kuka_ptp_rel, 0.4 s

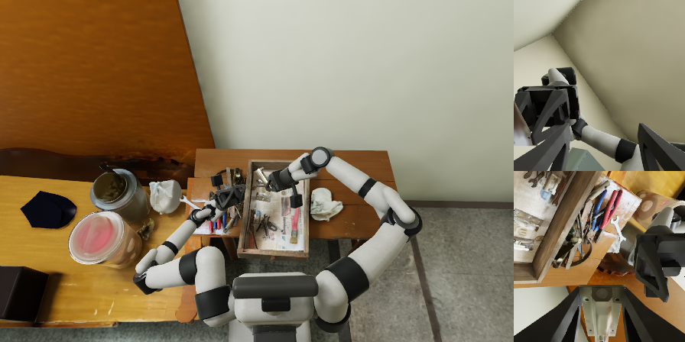R joints -77 51 -61 -104 -48 -60 -20, 396 -14 355, 7 56 -83, -47 75 47, 32. L joints -11 58 -33 -110 111 26 -87, 386 108 368, 6 -54 84, -50 71 50, 53. Camera -106 23 1278, 53 1 -85, -2 -100 -3

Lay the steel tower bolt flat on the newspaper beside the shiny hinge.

R: PTP_REL {A1 3.48, A2 -4.85, A3 -9.52, A4 2.55, A5 0.65, A6 15.79, A7 -15.76}
R: GRIP(0.0)
L: PTP_REL {A1 2.16, A2 4.72, A3 4.55, A4 -0.67, A5 1.75, A6 3.40, A7 -2.98}
L: GRIP(54.8)
